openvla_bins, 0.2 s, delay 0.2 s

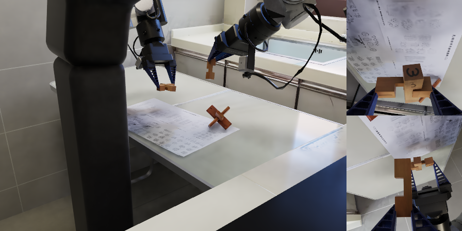R 121 -171 1029, -52 43 74, -84 -7 -54, 19. L -27 -106 1152, 25 97 -8, 76 -14 64, 64. Camera 451, 0 -93 -38

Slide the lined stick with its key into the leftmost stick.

128 128 128 128 128 128 0 140 113 121 117 134 132 58
